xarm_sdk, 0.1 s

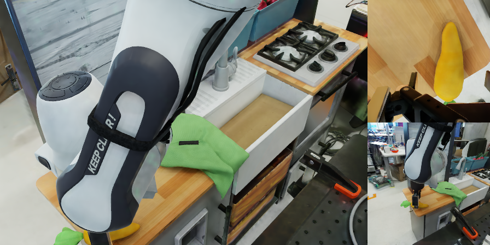R 572 196 34, 0 0 -100, -86 52 0, 85. Camera 197 341 664, 53 -50 -69, -68 -73 0
arm.set_servo_cartesian([571.7, 196.3, 33.7, 179.8, 0.0, -121.1])
arm.set_gripper_position(850)

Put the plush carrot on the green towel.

arm.set_servo_cartesian([573.3, 197.5, 25.6, 180.0, -0.1, -121.3])
